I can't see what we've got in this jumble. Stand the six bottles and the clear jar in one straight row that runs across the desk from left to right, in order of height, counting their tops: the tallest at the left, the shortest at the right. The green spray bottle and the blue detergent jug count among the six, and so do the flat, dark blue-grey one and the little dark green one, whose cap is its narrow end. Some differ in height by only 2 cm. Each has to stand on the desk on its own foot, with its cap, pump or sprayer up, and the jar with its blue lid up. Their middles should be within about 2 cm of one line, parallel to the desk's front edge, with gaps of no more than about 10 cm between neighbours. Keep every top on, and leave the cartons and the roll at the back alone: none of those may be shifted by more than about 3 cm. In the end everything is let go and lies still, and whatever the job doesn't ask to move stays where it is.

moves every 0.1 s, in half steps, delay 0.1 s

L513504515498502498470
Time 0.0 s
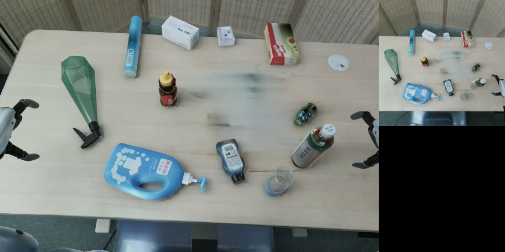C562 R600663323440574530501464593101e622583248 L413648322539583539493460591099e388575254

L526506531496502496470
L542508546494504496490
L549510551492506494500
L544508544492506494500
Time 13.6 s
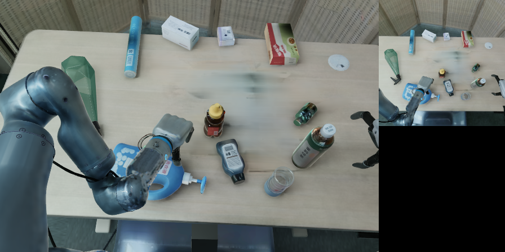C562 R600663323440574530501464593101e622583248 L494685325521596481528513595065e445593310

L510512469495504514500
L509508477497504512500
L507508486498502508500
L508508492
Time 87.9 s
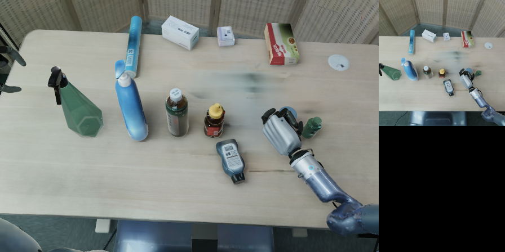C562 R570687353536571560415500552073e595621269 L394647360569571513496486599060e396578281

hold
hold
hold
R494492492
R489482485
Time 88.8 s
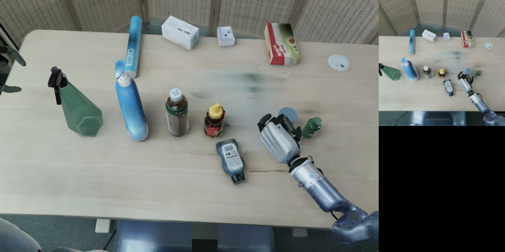C562 R565682345534571562412500548074e601616267 L394647360569571513496486599060e396578281

R473508449494478498500
R473508453496480498500
R468508458496482500500
R458510454494478500500
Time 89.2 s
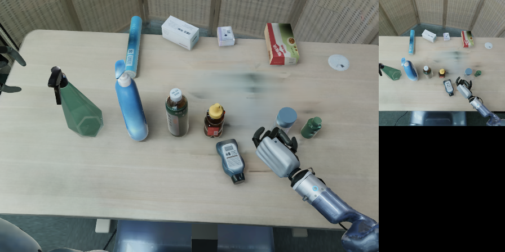C562 R559684336526573563407502536074e603614267 L394647360569571513496486599060e396578281

R460508458494480500500
R458504464494482500500
R450504459492480500500
R454504462492480500500
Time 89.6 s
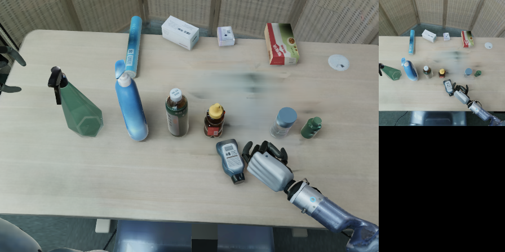C562 R550686327517576562403503522074e603613268 L394647360569571513496486599060e396578281

R460504460490480501500
R459504454488478501500
R466504460490482503500
R476506467490484503500
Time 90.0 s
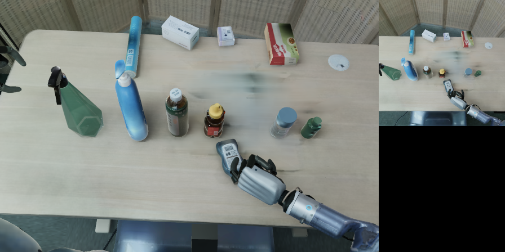C562 R542687318507581558400503508074e604611271 L394647360569571513496486599060e396578281

R480506469490484503500
R483502473492486500500
R485502477494488500500
R489502483496492500500
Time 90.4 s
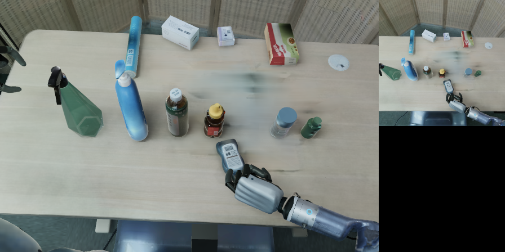C562 R537688312500585553400502498074e603609273 L394647360569571513496486599060e396578281

R493506490498494500500
R494510492498494502500
R494510494498494502500
R494508494
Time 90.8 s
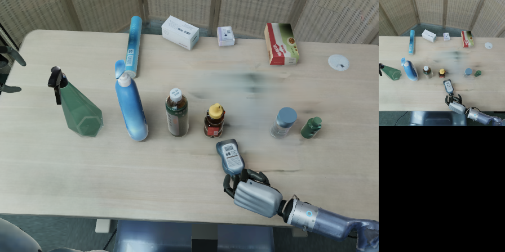C562 R536690310497586551400501493074e602610274 L394647360569571513496486599060e396578281

R494508496498496500500
R494510494
R496506496498496500500
R498502498
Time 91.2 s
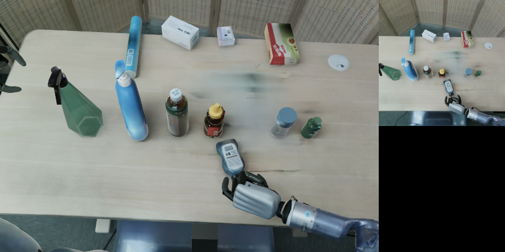C562 R535691308496587549400500491074e601611274 L394647360569571513496486599060e396578281

hold
hold
hold
R498524508502500500489
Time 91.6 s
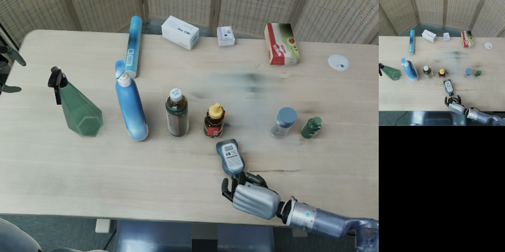C562 R535692308495587549400500490074e600612274 L394647360569571513496486599060e396578281

R499544514502500500489
R496532508
R496524506
R498528508
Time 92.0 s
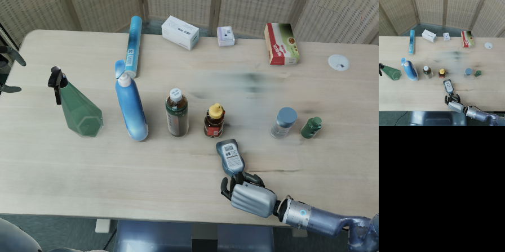C562 R535698311495587549400500490070e597617272 L394647360569571513496486599060e396578281

R498528506
R498522504
R498516504
R498512504
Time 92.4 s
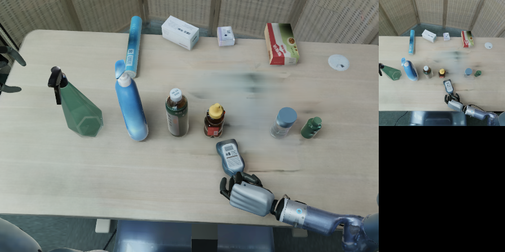C562 R535703312495587549400500490070e592622270 L394647360569571513496486599060e396578281

R498512502
R500512500
R500512500
R498512502
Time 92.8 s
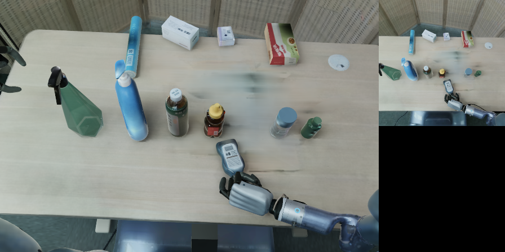C562 R535706313495587549400500490070e590625269 L394647360569571513496486599060e396578281

R498508500
hold
hold
hold
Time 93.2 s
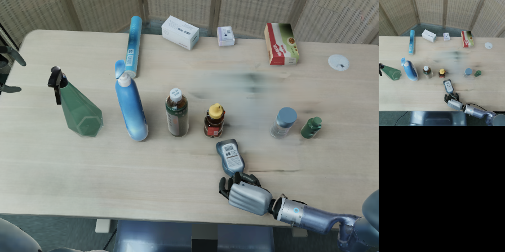C562 R535707314495587550400500490070e588626268 L394647360569571513496486599060e396578281

hold
R500500500498500500460
R500500500500500500460
R502500502500500500461
R500500500500500500466
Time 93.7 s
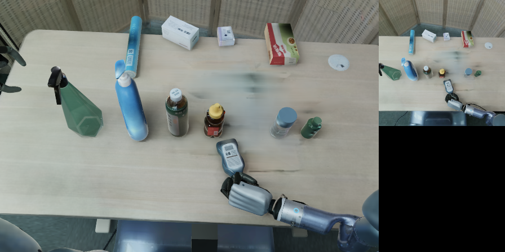C562 R535707313495587549400500490038e588626268 L394647360569571513496486599060e396578281

R500500500500500500466
R500500500500500500466
R500482500
R500464500
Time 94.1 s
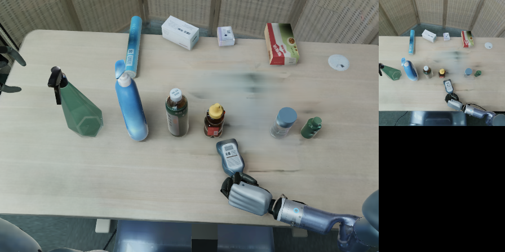C562 R534706313495587549400500490038e589625268 L394647360569571513496486599060e396578281

R502446506
R502438508
R502460508
R502488506
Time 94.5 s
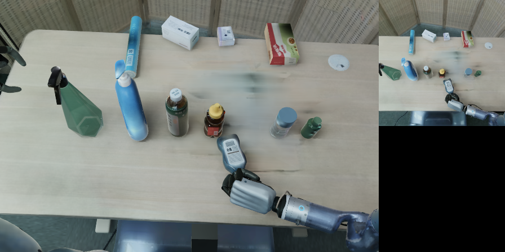C562 R534697313495587549400500490038e596616274 L394647360569571513496486599060e396578281

hold
hold
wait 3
R500488502496504502490
R502480502490506505490
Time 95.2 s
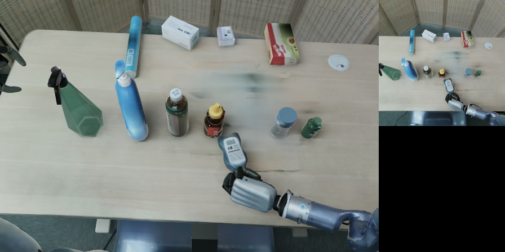C562 R534695313495587548400500491038e598614275 L394647360569571513496486599060e396578281

R517478509482512505490
R529478514474516507490
R544472528470518508490
R552466537470518506490
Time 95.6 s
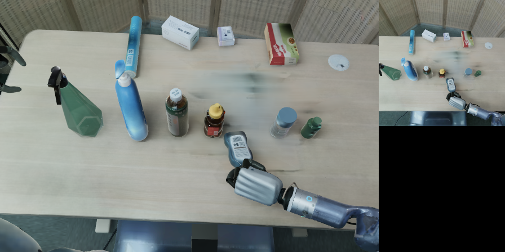C562 R538691315494594534400494501038e601607277 L394647360569571513496486599060e396578281

R534478528484510503490
R517482527484510503490
R512480531472516507490
R510474546472522509490
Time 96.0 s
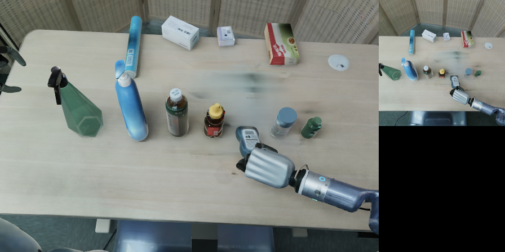C562 R544686320493598517401491512038e604597282 L394647360569571513496486599060e396578281

R502476542472522509490
R496480538470522510490
R496480540472522509490
R494482538472522509490
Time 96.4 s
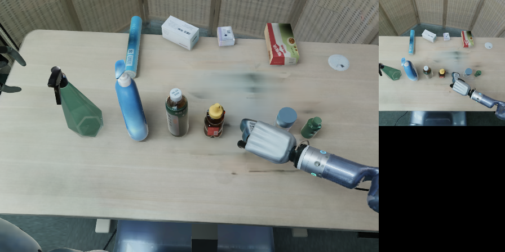C562 R544682328486599497406488531038e602588287 L394647360569571513496486599060e396578281

R494484536472522509490
R494486536473520511490
R494486534473522511490
R496488536474522509490
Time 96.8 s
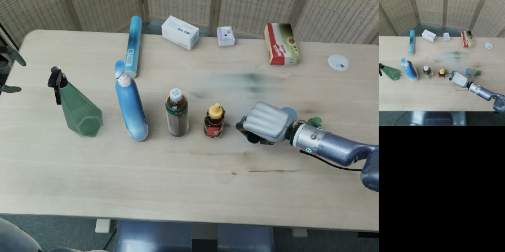C562 R543679335476595479413489548038e599581291 L394647360569571513496486599060e396578281

R496488534473522511490
R500490534473522511490
R502490532474520509490
R504494530474520509490
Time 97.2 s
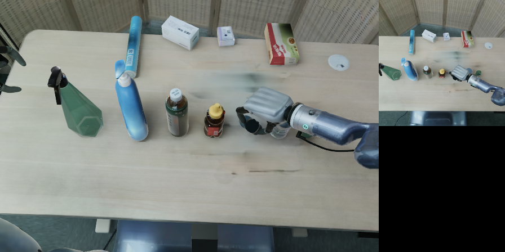C562 R542677341462585464423493564038e596577294 L394647360569571513496486599060e396578281

R504494530475522511490
R508496530473522511490
R507498528473520511490
R507502526474518509490
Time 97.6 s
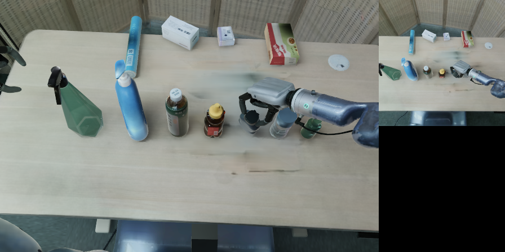C562 R542675347447572455436501577038e592574296 L394647360569571513496486599060e396578281

R507504522474518509490
R509506522474518509490
R509510522475518511490
R507516516482512507490
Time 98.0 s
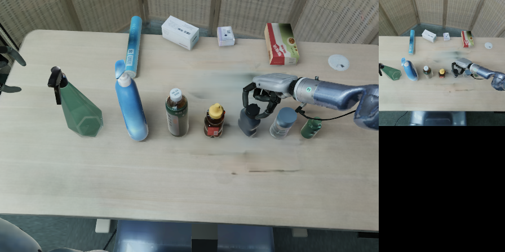C562 R543675352433556451448512585038e588576299 L394647360569571513496486599060e396578281

R504518508490506503490
R502514504492504502490
R502510502
R500510500
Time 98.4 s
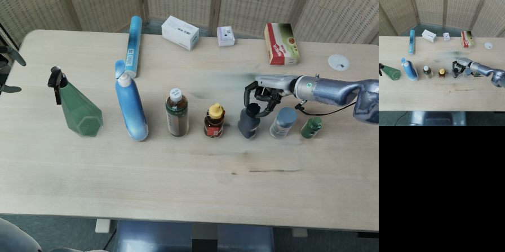C562 R544678354429550451452517586038e585580300 L394647360569571513496486599060e396578281

R500512500
R502514500498502502490
R504512498
R504508498
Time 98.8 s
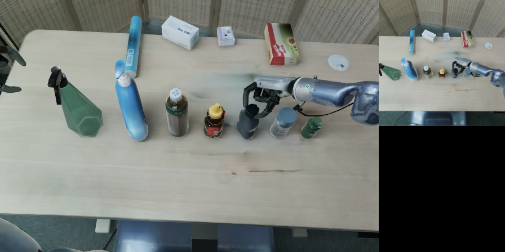C562 R543680355428549450452517586038e584582300 L394647360569571513496486599060e396578281

hold
hold
hold
R502500500500500500537
R502500500500500500537
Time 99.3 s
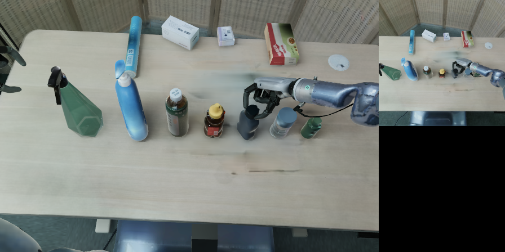C562 R544681354428549450452517586039e584583300 L394647360569571513496486599060e396578281

R502500500500500500526
R502502500500500498507
hold
hold
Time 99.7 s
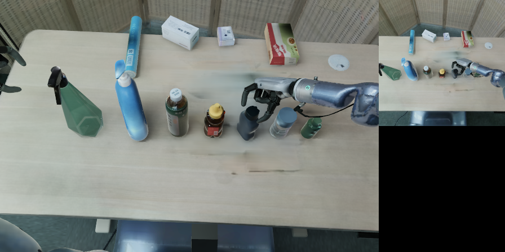C562 R544681354428549450452517586063e584583300 L394647360569571513496486599060e396578281

hold
R513490509
R525482517
R535476524
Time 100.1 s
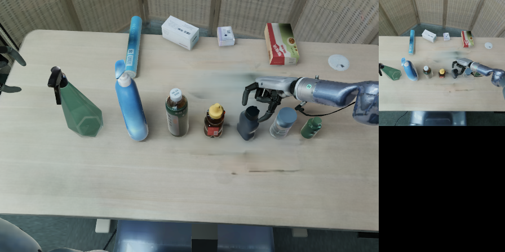C562 R545680355428549451452517586063e584583300 L394647360569571513496486599060e396578281

R533478522
R529484518
R523490511
R514496503
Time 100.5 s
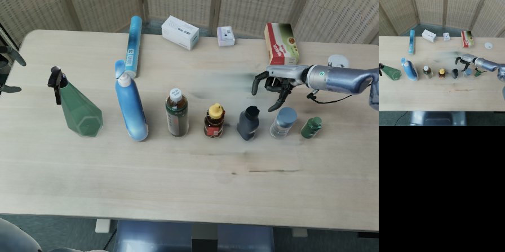C562 R551675360428549451452517586063e584583300 L394647360569571513496486599060e396578281

R512496503
R512496503
R512496505
R510498501
